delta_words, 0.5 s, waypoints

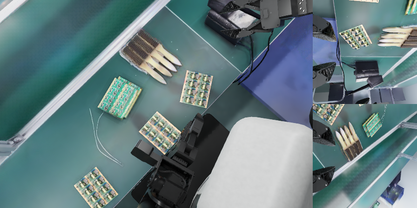R 195 792 376, -81 58 9, -15 -35 93, 45. L 118 887 99, 35 52 78, 37 -84 39, 44. Camera 1030, 0 99 16, 100 0 0

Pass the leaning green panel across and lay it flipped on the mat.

done
